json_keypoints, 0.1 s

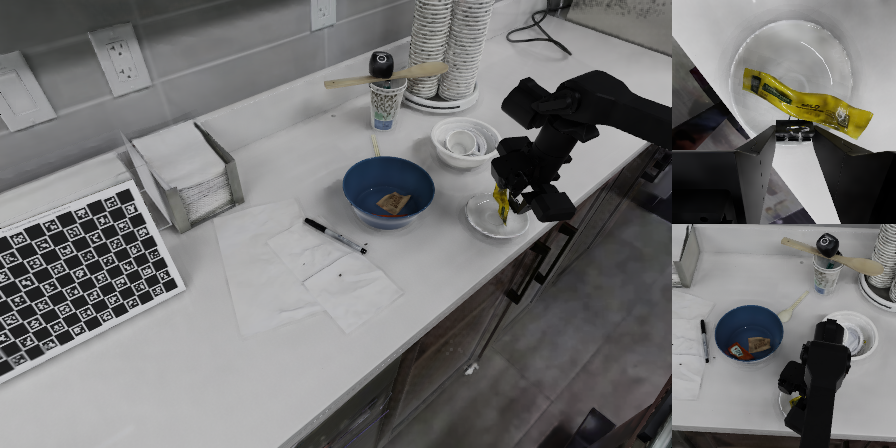R 437 -61 47, 9 -2 -100, 87 -48 9, 29. Camera 210 570 605, 53 -43 -74, -62 -78 1
{"arm": {"points": [426.0, -59.2, 166.6, 415.8, -49.4, 45.0, 458.4, -72.7, 49.3]}}

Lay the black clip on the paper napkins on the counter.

{"arm": {"points": [424.7, -58.7, 171.4, 419.1, -51.4, 49.9, 455.9, -71.5, 54.3]}}
